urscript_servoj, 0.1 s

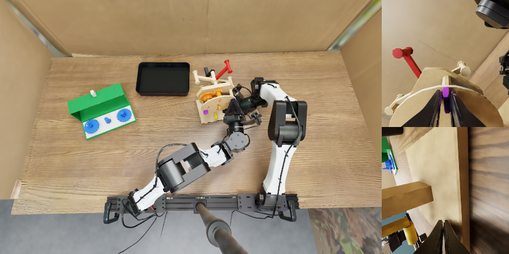R joints -2 138 97 -61 -55 -10, 413 -126 24, -8 82 -57, 1 -57 -82, 0. L joints -62 129 71 71 -62 72, 376 -133 193, 99 1 10, 9 -49 -87, 12. Camera 33 34 893, 33 1 -94, -1 -100 -1
servoj([-0.0379, 2.4007, 1.6852, -1.0600, -0.9630, -0.1829]) # right
rq_move(255) # right
servoj([-1.0784, 2.2501, 1.2316, 1.2448, -1.0794, 1.2530]) # left
rq_move(222) # left

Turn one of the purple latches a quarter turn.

servoj([-0.0414, 2.4322, 1.6777, -1.0485, -0.8647, -0.1904]) # right
servoj([-1.0793, 2.2502, 1.2305, 1.2456, -1.0797, 1.2534]) # left
rq_move(245) # left
